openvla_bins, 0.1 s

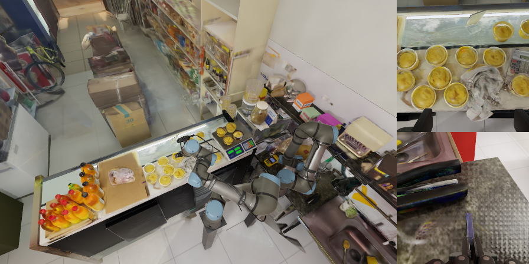R 937 531 1721, 12 99 12, -98 14 -12, 7. L -97 151 1308, -20 23 95, 91 -31 27, 88. Camera 1529, 0 -64 -77

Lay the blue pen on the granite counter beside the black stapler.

128 130 130 128 128 128 0 128 128 128 128 128 128 255
